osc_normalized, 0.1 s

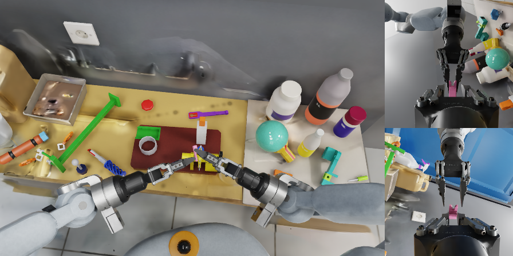R 374 -85 284, 58 76 29, -42 -2 91, 16. L 358 -62 278, 17 -98 4, 39 3 -92, 36. Camera 84 -4 991, 45 -10 -89, -23 -97 0

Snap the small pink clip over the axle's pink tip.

[0.000, 0.000, 0.000, 0.000, 0.000, 0.000, 1.00, 0.003, -0.017, 0.001, 0.000, 0.000, 0.000, 0.29]
